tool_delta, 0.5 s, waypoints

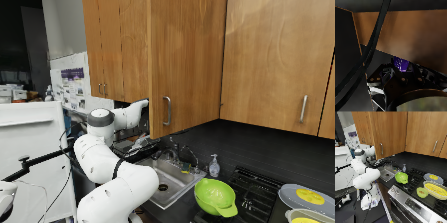R 261 104 978, 93 -16 32, -31 9 95, 49. Camera 722, 0 20 98, 100 0 0

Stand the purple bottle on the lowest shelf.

R503500500500501501461
